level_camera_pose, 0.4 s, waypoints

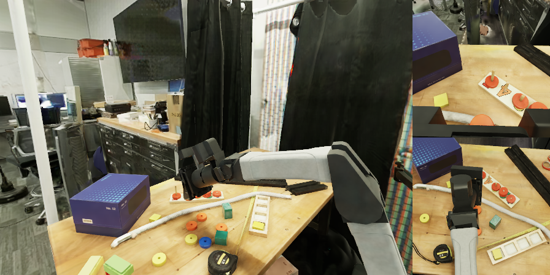R -68 362 611, -58 49 65, 74 -1 67, 32. Camera 447, -1 25 97, 100 4 0
R483590403442549565574499567032

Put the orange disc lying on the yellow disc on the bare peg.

R480589420452546574584500554022
